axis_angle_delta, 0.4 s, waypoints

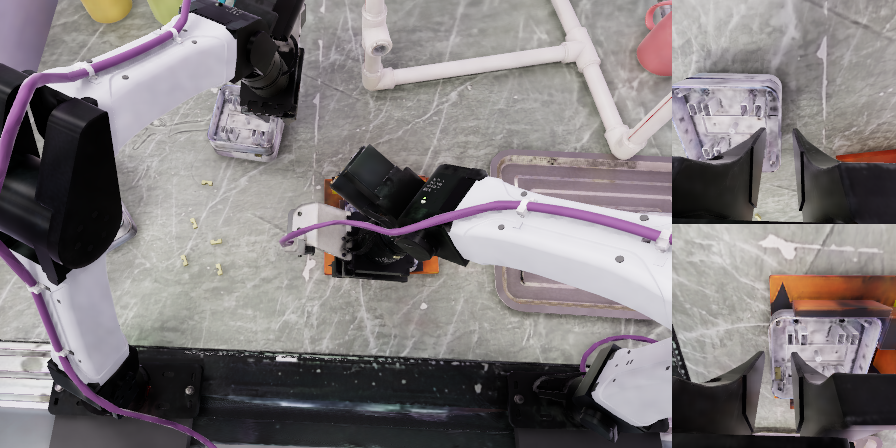R 177 -27 45, 0 38 -92, 100 3 2, 30. L 409 123 59, 39 -4 -92, -13 -99 -1, 29. Camera -2 7 706, 34 3 -94, 3 -100 -2

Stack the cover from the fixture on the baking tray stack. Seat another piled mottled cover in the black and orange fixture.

right position: -0.5 -0.8 -1.1; rotation: -0.88 0.47 -0.02 1.4
left position: -0.7 -0.1 -1.0; rotation: 0.09 0.90 -0.43 1.2; gripper: 3.0
